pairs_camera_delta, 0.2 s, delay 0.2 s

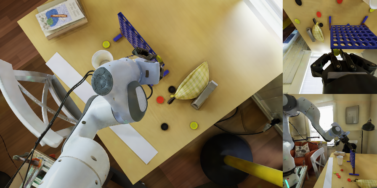R 56 -117 1016, 46 -25 85, -63 -77 11, 31. Camera 1266, 0 -12 -99

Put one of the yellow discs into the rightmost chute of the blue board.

position x=+1 y=-1 z=+10 rotation rx=+0.4 ry=-0.4 rz=-0.2 grip=-13
